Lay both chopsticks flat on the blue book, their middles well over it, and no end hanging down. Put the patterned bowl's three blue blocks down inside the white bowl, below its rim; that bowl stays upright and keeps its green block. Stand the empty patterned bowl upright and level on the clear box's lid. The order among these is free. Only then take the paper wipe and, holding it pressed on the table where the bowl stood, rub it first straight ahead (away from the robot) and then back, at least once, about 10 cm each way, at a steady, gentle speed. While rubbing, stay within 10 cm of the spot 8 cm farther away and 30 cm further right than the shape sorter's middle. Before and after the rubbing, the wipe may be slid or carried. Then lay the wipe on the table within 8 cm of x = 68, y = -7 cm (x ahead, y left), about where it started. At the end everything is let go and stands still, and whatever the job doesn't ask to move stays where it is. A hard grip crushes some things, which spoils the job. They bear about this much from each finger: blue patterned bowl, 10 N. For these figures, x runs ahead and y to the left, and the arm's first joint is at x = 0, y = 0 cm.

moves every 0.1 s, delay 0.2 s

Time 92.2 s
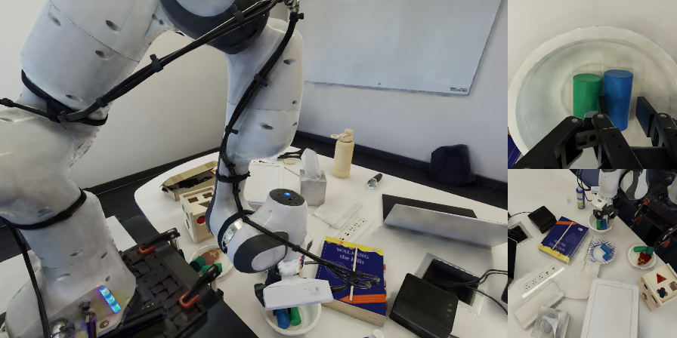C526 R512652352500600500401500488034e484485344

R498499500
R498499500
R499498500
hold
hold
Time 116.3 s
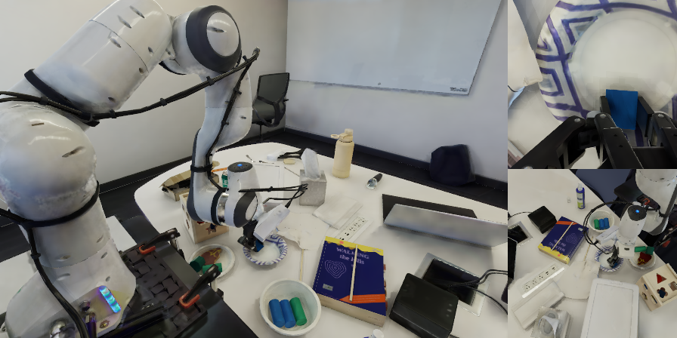C526 R498658416514598515434521428030e467497390

R491496491
R493496492
R495496493
R496496494
R497496494
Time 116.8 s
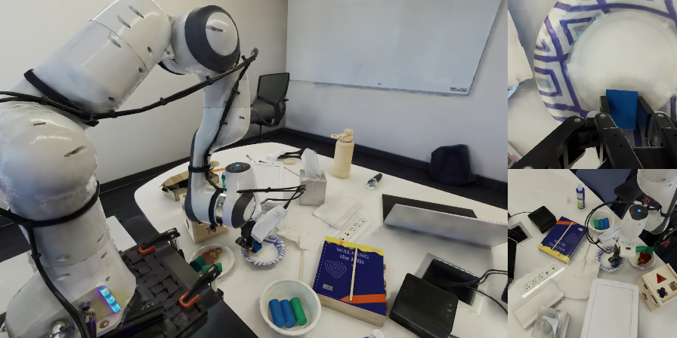C526 R496658415514598515433521428030e466497390

R498496495
R499496496
R501496498
R502496500
R503496502
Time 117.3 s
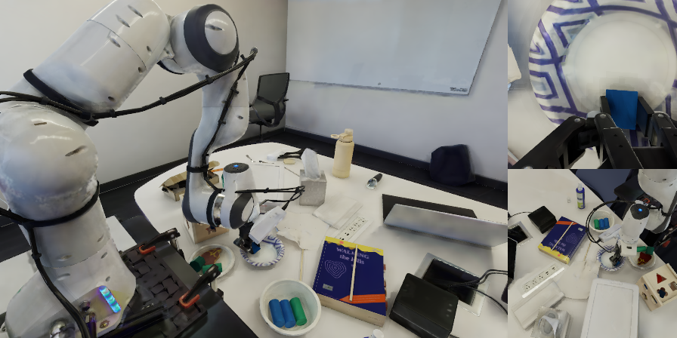C526 R495658413513598514433519429030e466496390

R504496503
R503496504
R503497503
R502498502
hold
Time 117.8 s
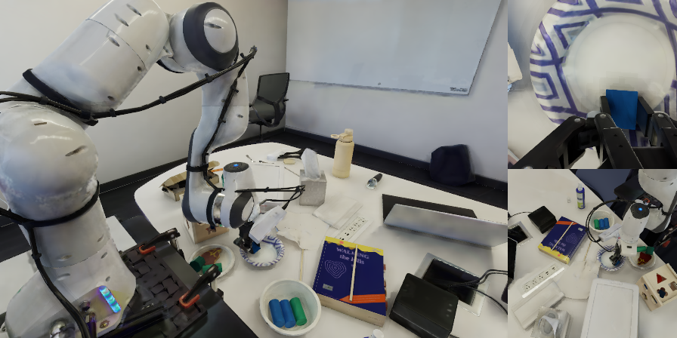C526 R495658413514598514433519429030e466496390

hold
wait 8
R500495499
R500489497
R500471493499503501490
R500455488499506502490
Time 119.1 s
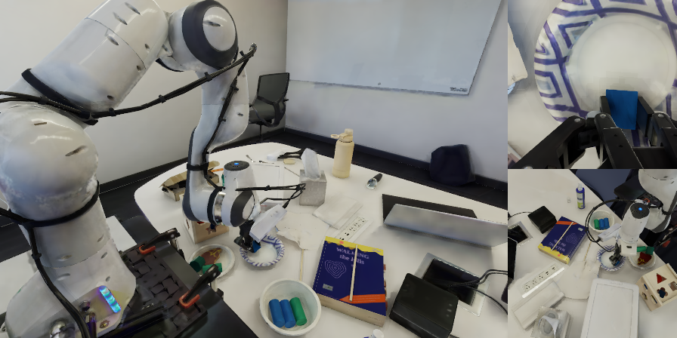C526 R495657414514598514433519428030e465494389

R500441486497523506490
R500432485495538510490
R499434483495550513490
R500438481496557513490
R503452472498560511490
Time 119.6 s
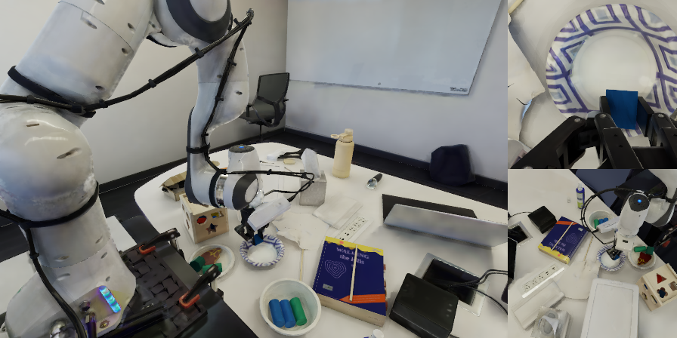C526 R498644410511599507417512446030e464482380

R504467464499562509490
R506483456500563506490
R508494453501564503490
R510500451501564502490
R513501451501564500490
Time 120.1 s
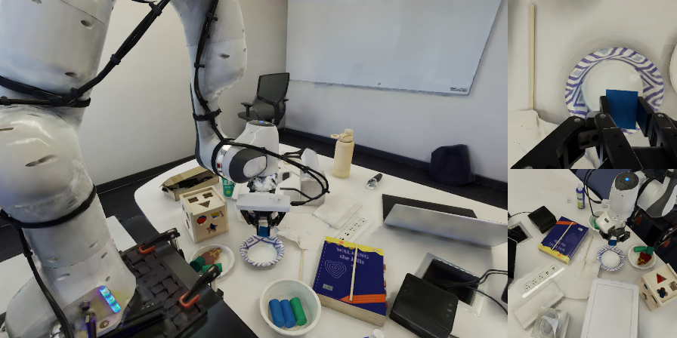C526 R503630399501600499402501520030e460467365

R516501451501564499490
R519501450501564498490
R523505442501560498490
R528509434501555498490
R529516433501539498490
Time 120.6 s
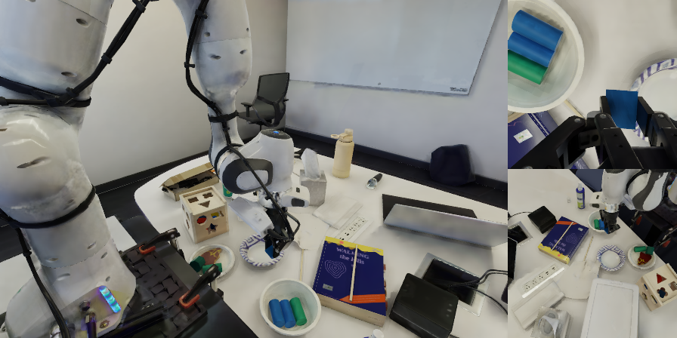C526 R508631379498600499448500585030e462467360

R530523435500524498490
R524523452500512498490
R520522469500505498490
R514518487
R510513499
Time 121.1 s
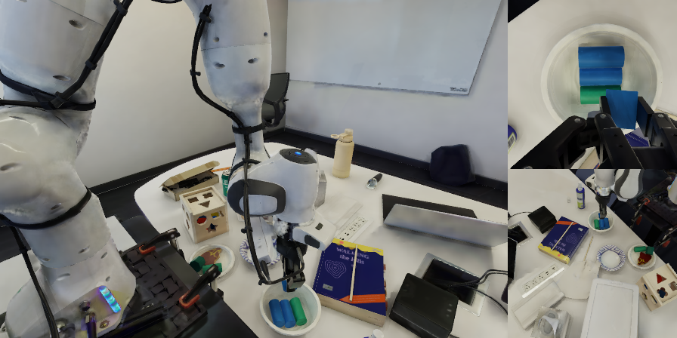C526 R517634355498600499488501599030e468469351

R507510504
R506508504
R506507502
R506506501
R504506500
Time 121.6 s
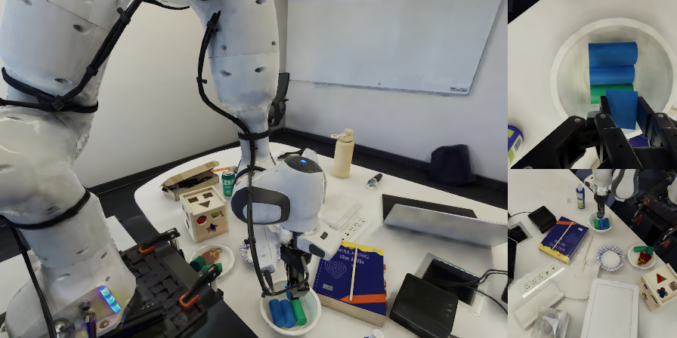C526 R518636353498600499489501599030e471471350

R503505500
R502503499
hold
hold
hold
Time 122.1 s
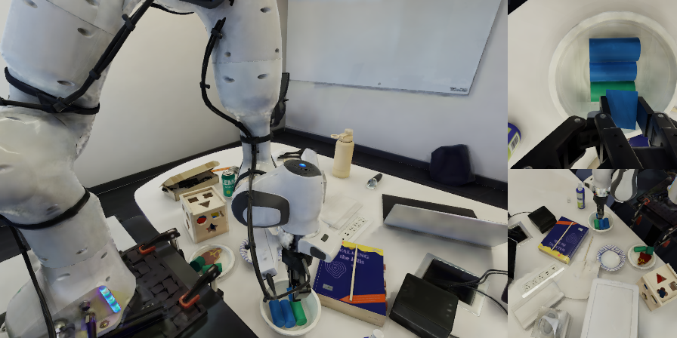C526 R520638353500600499487501599030e473473350

R499498501
R499498501
R499498501
R499498500
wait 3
R498506500
R498513500500499500490
R497523500500498500490
R497533499500497500490
R498535498
R501533498
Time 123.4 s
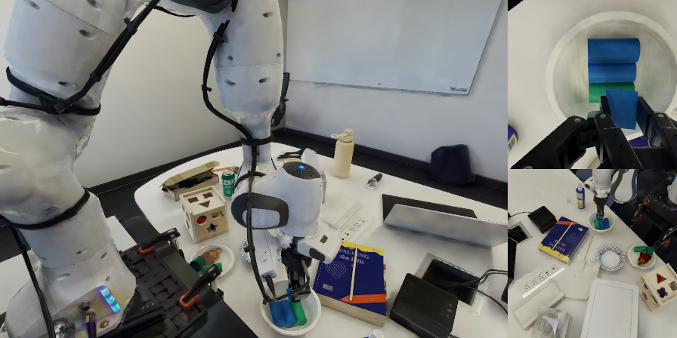C526 R519640354500600500487500599030e475475350

R503525499
R504516500
R504510501
R504506501
R503505501
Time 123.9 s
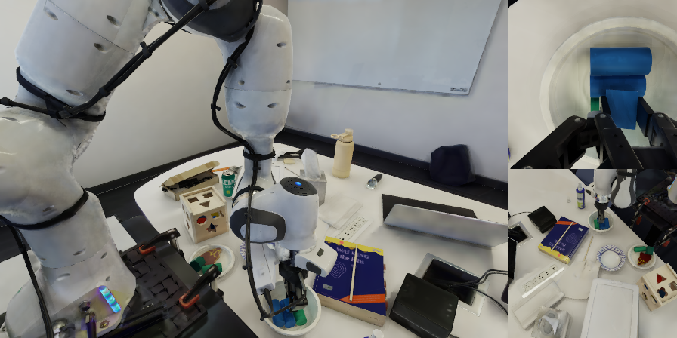C526 R518648353500600499486500599030e480481350

R502505500
R502505500500499500514
R501505499500499500506
R501503500500499500506
hold
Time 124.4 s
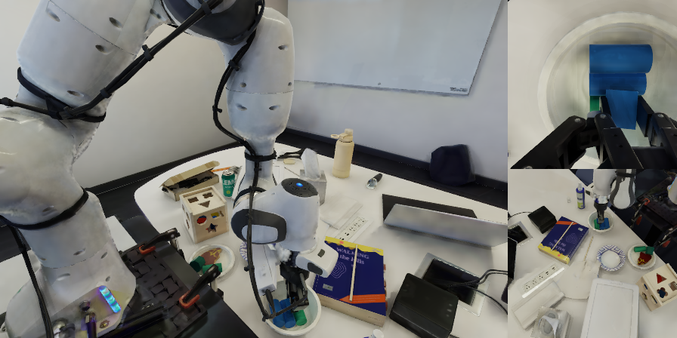C526 R519649353500600500485500599033e481482350

hold
hold
hold
hold
hold
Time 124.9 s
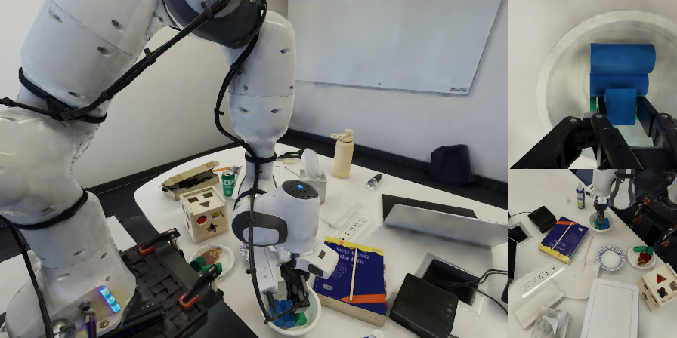C526 R519649353500600500484500599036e481482350

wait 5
R499492500
R499485500
R499464500
R498445499
R494436505502498502493
R490433512504495504493
R486450532510486506494
R484467548515477508500
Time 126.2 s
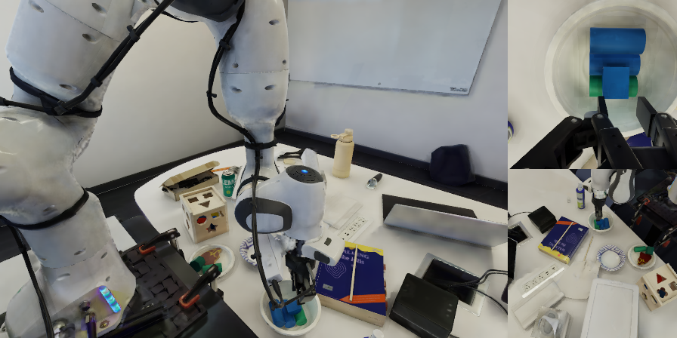C526 R523639355501600501483499599032e475475348

R484489566522468511500
R487505574526463513500
R493522570526468514500
R499536565525473515500
R501539550520482513500
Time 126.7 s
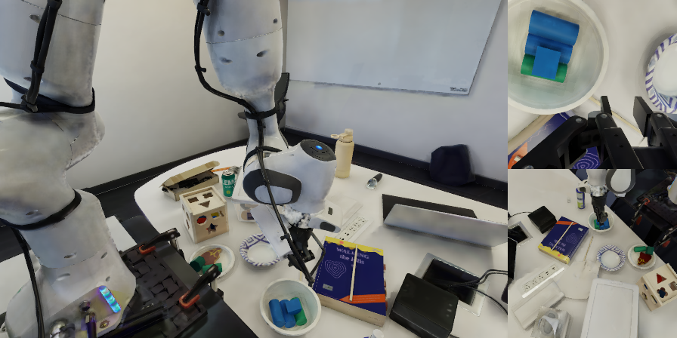C526 R518629375487597520454477585029e470469339

R502537538515488510500
R502526525510493507500
R501515516506496504500
R501506510504497503500
R499501507503498502500
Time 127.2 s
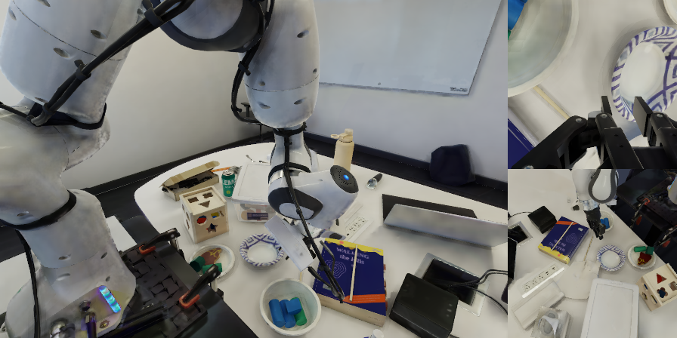C526 R518639389472590533442456569029e482482334

R498499505502498502500
R497499504502499502500
R498500503
R499501502
R499501501
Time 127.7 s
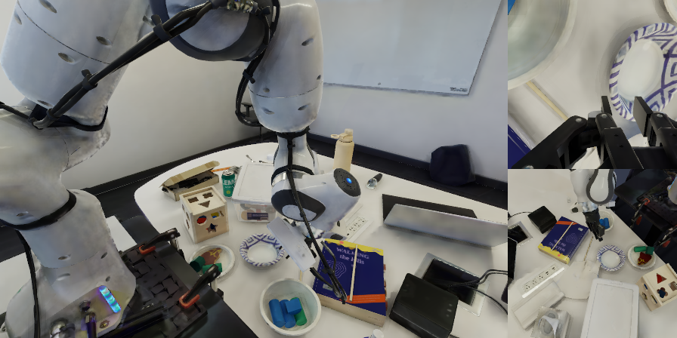C526 R518640390470589534441454567029e484484333

R500501501
hold
hold
hold
hold
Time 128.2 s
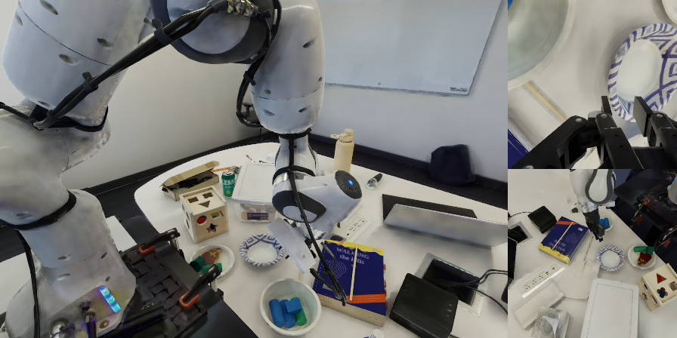C526 R518640391469588535442453566029e484484333

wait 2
R500500500498505503500
R500500500496511505500
R500500500489526511500
R500501499483539516500
R501501499478550521500
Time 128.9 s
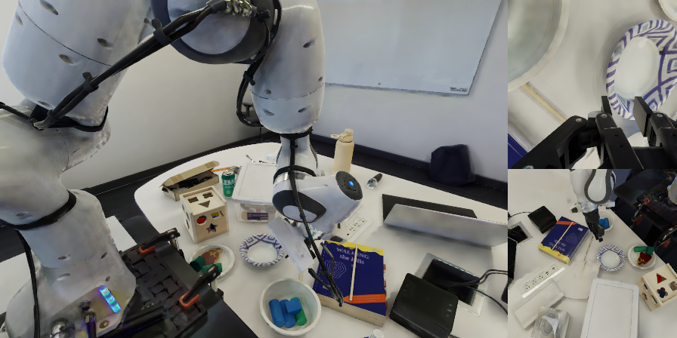C526 R518640391469588537448452570029e484485334

R501499499475556523500
R502496498474560524500
R502493497473562524500
R502492496473563525500
R501492496473563525500
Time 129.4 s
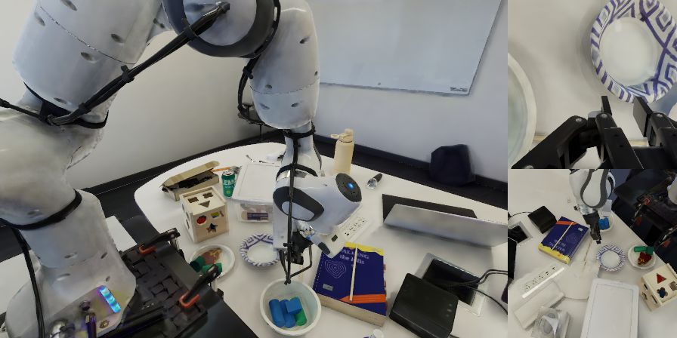C526 R518642392468587536515467593029e484484343

R501493495473564525500
R501494495473564525500
R501494496473564525500
R501494496473564525500
R501494496473565525500
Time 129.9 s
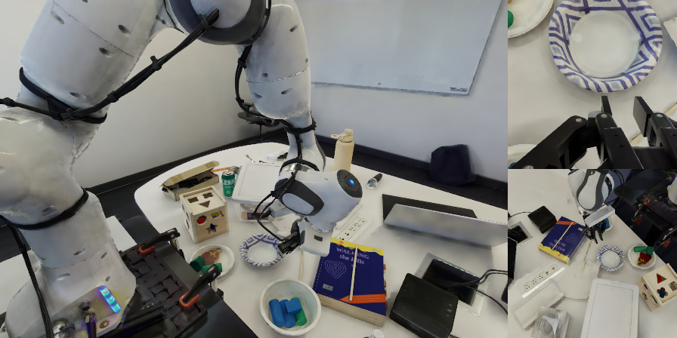C526 R518641392467588535583509556029e481483353

R501494496473565525500
R500495496474562524500
R500495496475560523500
R500496496480547518500
R501497496484536513500
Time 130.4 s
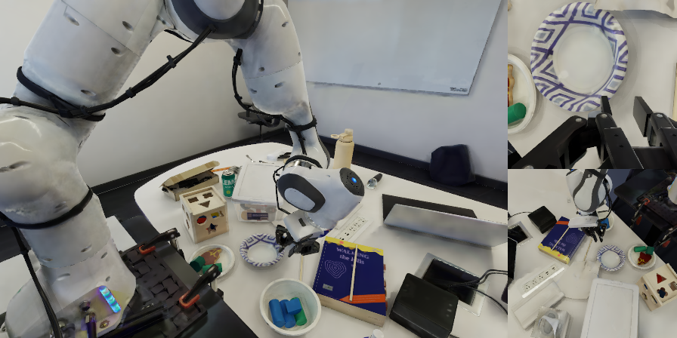C526 R518641393467588535587543475029e478483361

R501498496490522508500
R500499495493513505500
R500499495495507503500
R500499495496505502500
R500499495497503501500
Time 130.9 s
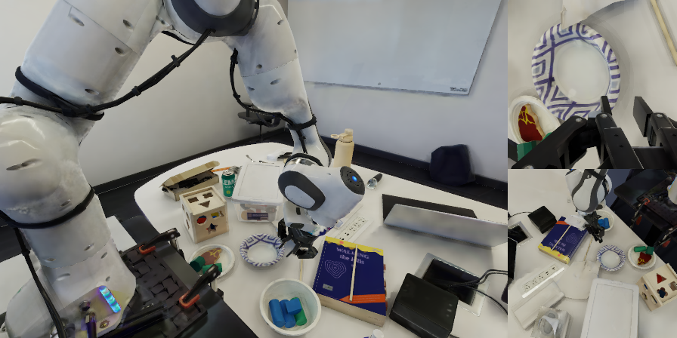C526 R518640393467588535566548442029e477483364

R500499496497503501500
R500499496498502501500
R500499498
hold
hold
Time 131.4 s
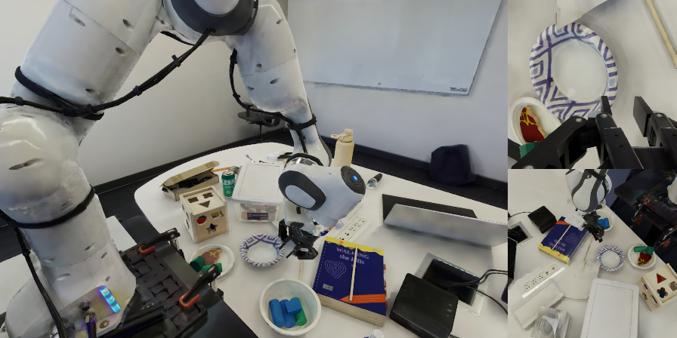C526 R518640392467588534563547438029e476483364

hold
hold
R498504501502499502500
R497508503504499504500
R495516505509500508500
R495525506512500512500
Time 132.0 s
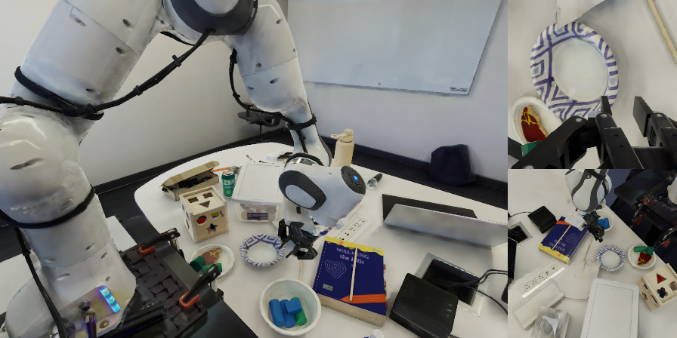C526 R518640392466588534562548438029e477484364

R495531508514500512500
R496535510514500511500
R495535514511499507500
R493532517508499503500
R493527518505499501500
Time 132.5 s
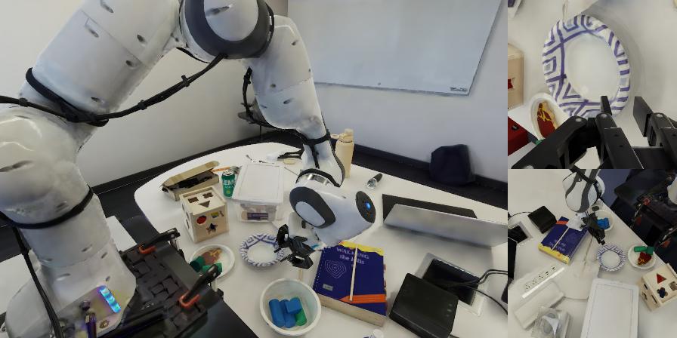C526 R514646393454578543554563444029e483491362

R493522518504499499500
R495518514503499498500
R497517511503499498500
R500514507502500497500
R502512505501500497500
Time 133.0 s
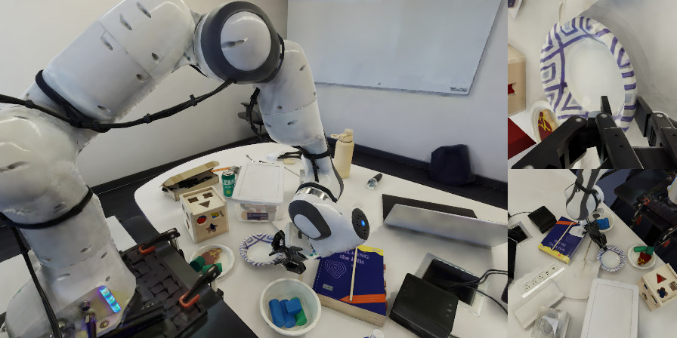C526 R510653398451574546551567447029e486499362

R503510503501500497488
R503509503501499497488
R503508503501499497490
R503508502501499497500
R502508502
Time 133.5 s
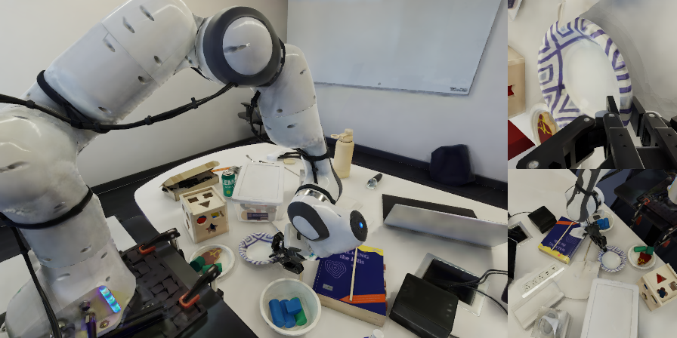C526 R510654399451574547551568447017e487500363

R501506501
R501503500
hold
R501498500
R501498500
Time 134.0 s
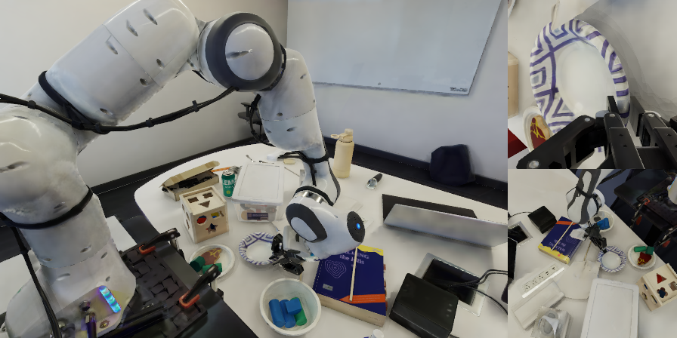C526 R510656400452575546553567448017e487501363

R499500501
R496502503
R494504505
R492506506501500501500
R492506505502500503500
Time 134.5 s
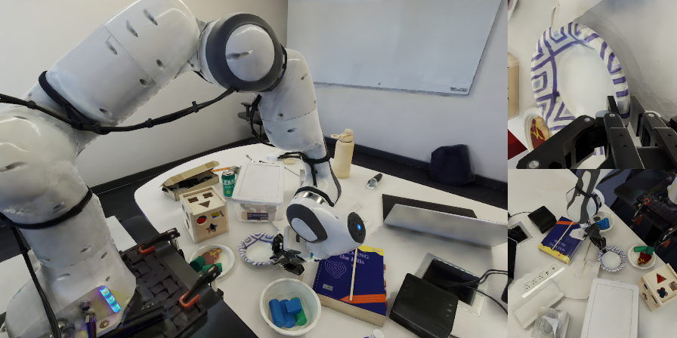C526 R510656400452574547553567448017e488502362

R493505504504500504500
R495503503507500507500
R496501503509500510500
R497499503509500510500
R497498502508500509500
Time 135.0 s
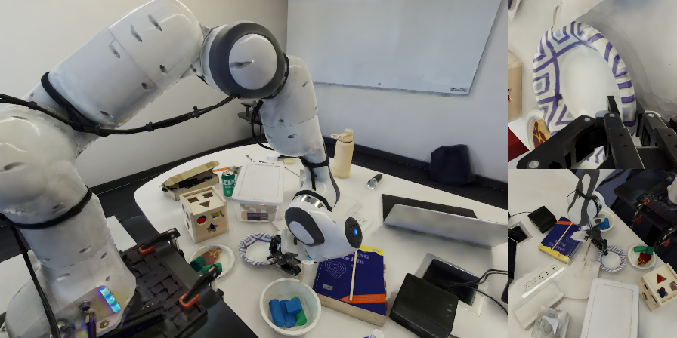C526 R508658402450571550551570450017e489504362

R495494501506499507500
R493491500505498507500
R492486497504498506500
R491483493503497505500
R498478487501497503500
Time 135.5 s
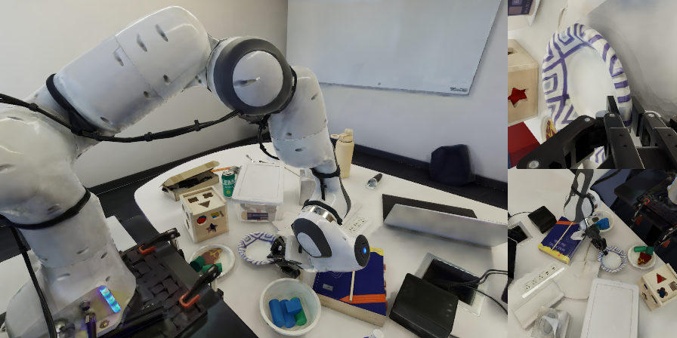C526 R508657402446562557544578456017e491508357

R504472482500497502500
R506461482498497500500
R505452483496497499500
R498451486495497499500
R490454489494497500500
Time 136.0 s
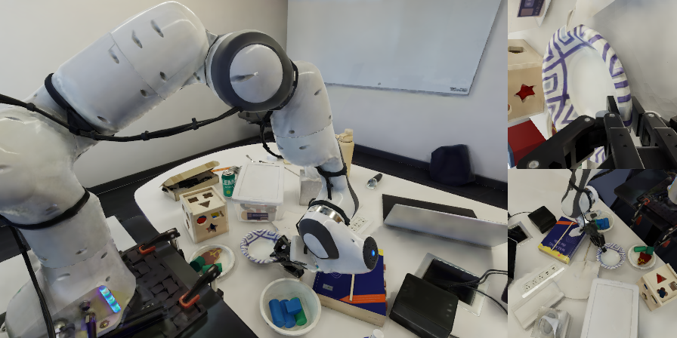C526 R511653400447561559544579458017e491506355

R485465491494498502500
R483477492494498503500
R483485491495498503500
R484490491495498503500
R486492491495498503500
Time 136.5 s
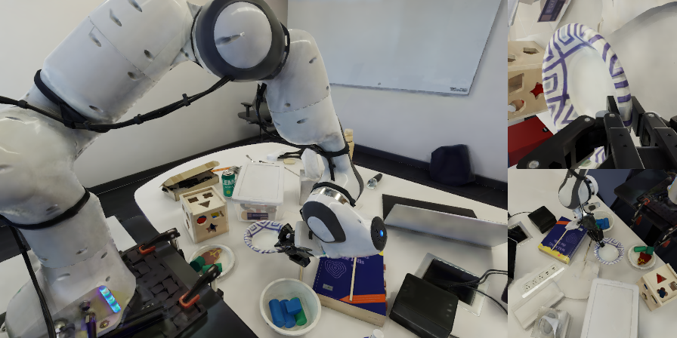C526 R514642399448563558547577457017e488496355

R488492491495498502500
R490491493496498502500
R494492496497499501500
R496494499
R498497500
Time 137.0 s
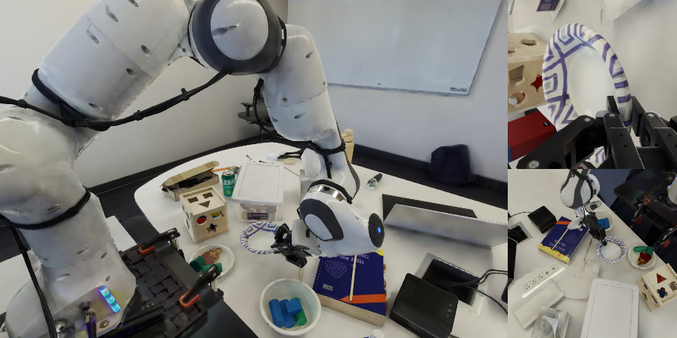C526 R511641397446564554546576455017e487494356

hold
R501502499
R501503499
R502502500
R502502501
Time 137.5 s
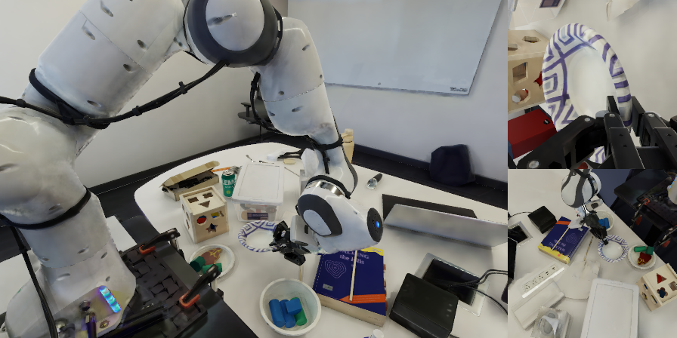C526 R509639397446565553546576454017e485492356

R501502501
R501502501
R501502501
R501502501
R501495501
R501488501
R501466503
R502444504
R501426519499503499500
R498415534498506498500
R492424556496509497500
R488437574496512497500
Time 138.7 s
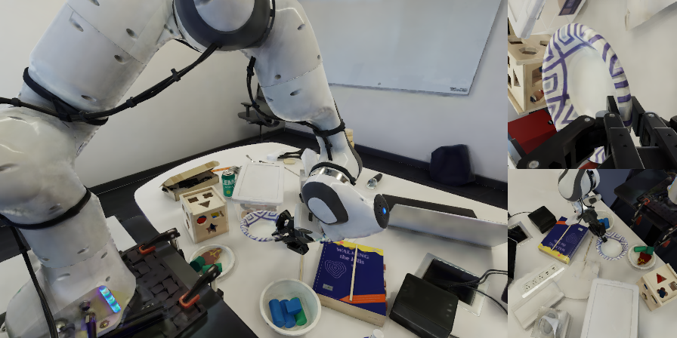C526 R512628400446564555545577454017e481486356

R486459587496513496500
R487478591495514496500
R490493591495514497500
R493502591496514498500
R498505590497514498500
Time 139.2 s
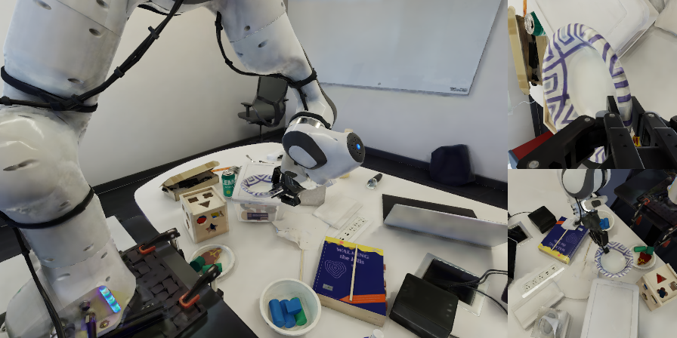C526 R510608429455568558542573447017e468473362

R504508591497514498500
R507514579498512498500
R509519568499510498500
R510528546499508499500
R511535529500507500500
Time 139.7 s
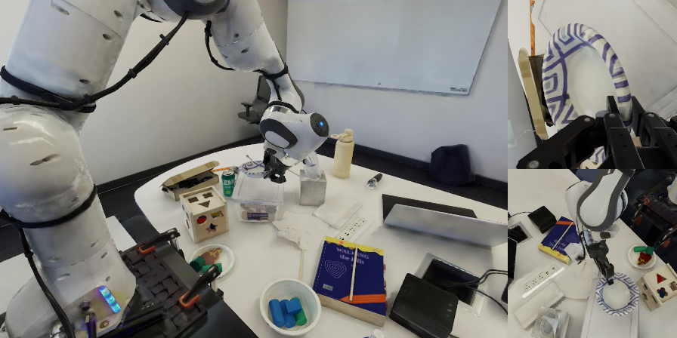C526 R506608460464572560537570439017e464476373

R512537516500505500500
R511536511501505499500
R510529509501504499500
R509522509502503498500
R508516509502502498500
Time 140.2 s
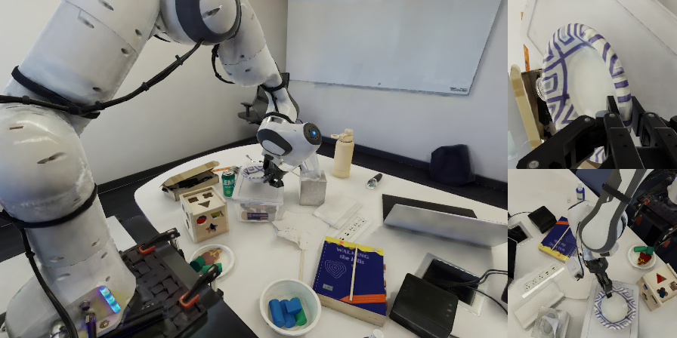C526 R506619467466572560533569436017e467484379

R508513509502502497500
R508509509502502497500
R507506508502502498500
R507504508502502498500
R506503507502502498500
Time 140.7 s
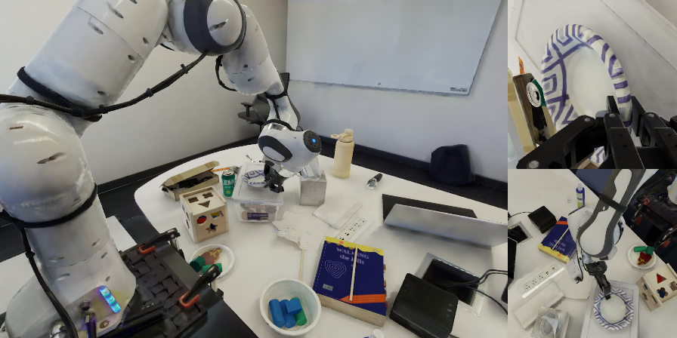C526 R507624468466573560533569435017e469488381

R506503507502502498510
R505504507502502498510
R505504505502502498508
R503503504
R502502502
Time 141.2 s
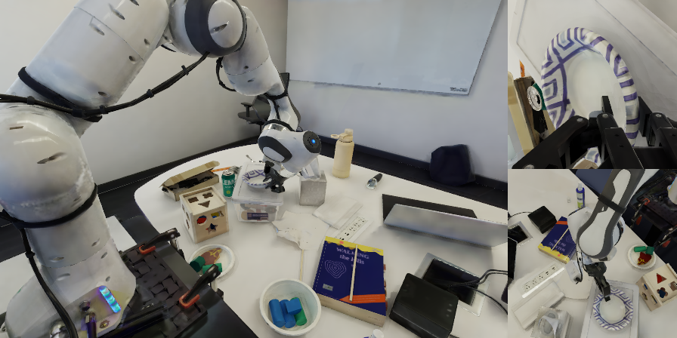C526 R508624469467572561533569436027e469488381

hold
hold
hold
hold
hold
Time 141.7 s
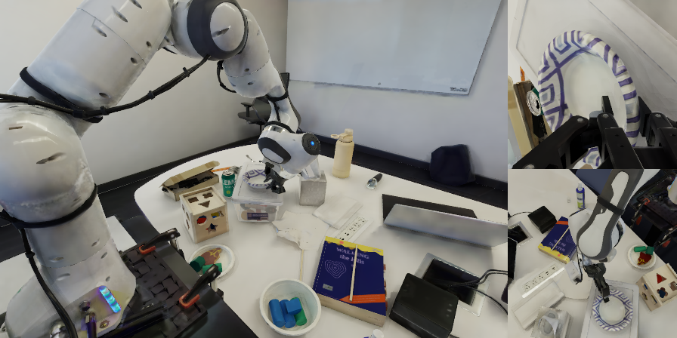C526 R509625470469572562533570436026e470489381

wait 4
R502495494
R504491490
R508483483
R510475476
R510466470
R507459464499497501500
R504461457500486493489
R502464453500475486489
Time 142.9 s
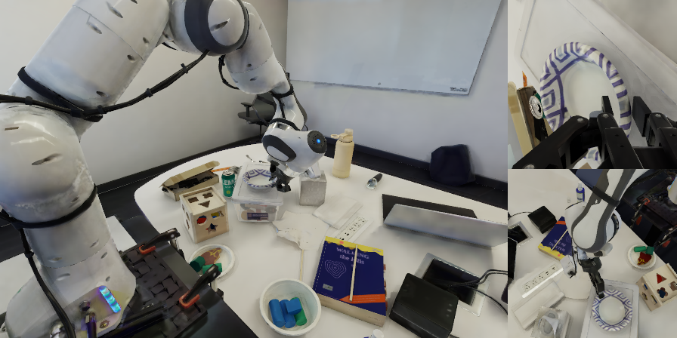C526 R515621466471572564532570436026e470487378

R500475451502460474491
R498483450503450466500
R497491450504442462500
R498495449504439460500
R501499448504437460500
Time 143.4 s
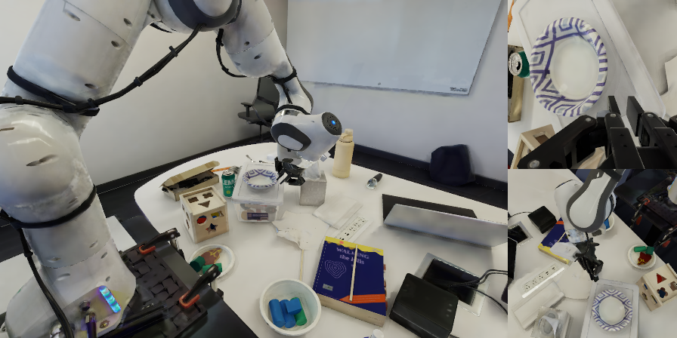C526 R520612453470578555572556460015e468479372

R502500447504436461500
R503503445503434464500
R503505445502432466500
R503508445500431469500
R504510446498429471500
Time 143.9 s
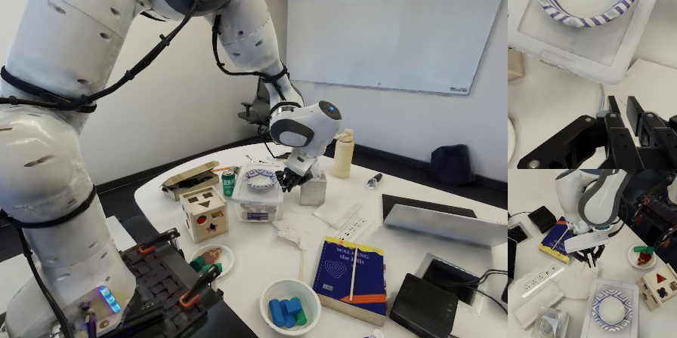C526 R524614437476589538593510535015e466474369

R503513448497429474500
R504515449497428475500
R504518449497427478500
R504522449497426480500
R505527451496426484500
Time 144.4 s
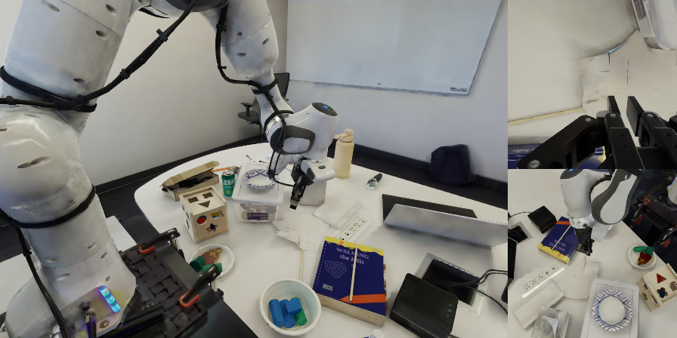C526 R528620420486597520529485595015e467473366

R505532453496425486500
R506538456495425489500
R507541458494424490500
R505545466495433492500
R504547474496442494500
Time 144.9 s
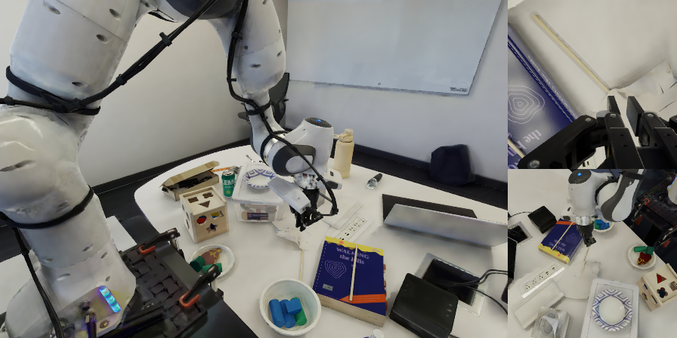C526 R532630404495600506437492578015e472477362

R501541484497459497500
R501533491498472498500
R503520497499484499500
R505510498499491499500
R505504498499495499500
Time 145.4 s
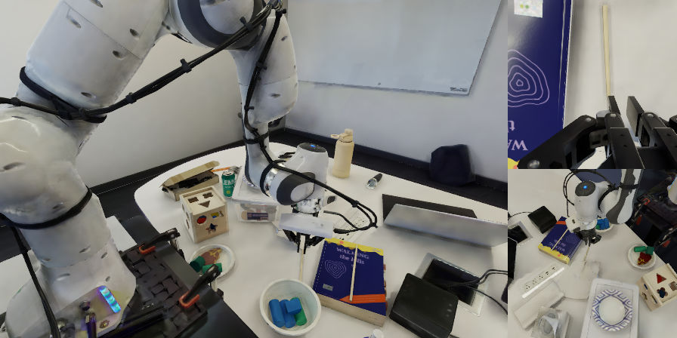C526 R532645396499600501404499529015e479485361

R504501498499496499500
R503501497498497500500
R502501497
R502501496
R501502496
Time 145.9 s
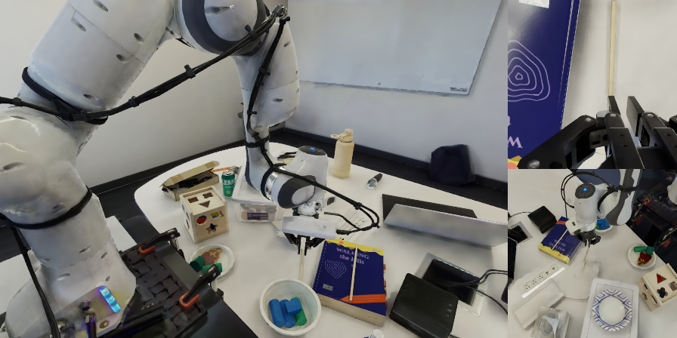C526 R533646396500600501403500524015e481487361

R500501496
R500501497
hold
hold
hold
